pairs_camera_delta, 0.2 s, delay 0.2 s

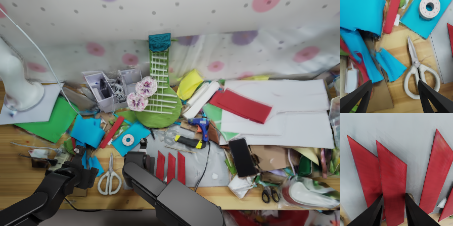R -104 240 792, 7 46 89, 100 1 -8, 32. L -312 216 710, 9 4 100, 97 22 -9, 69. Camera 836, 1 -43 -90

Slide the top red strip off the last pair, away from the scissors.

R: position x=+13 y=-12 z=-6 rotation rx=+1.5 ry=-0.1 rz=+0.8 grip=-6 | L: position x=+0 y=+0 z=+0 grip=+1
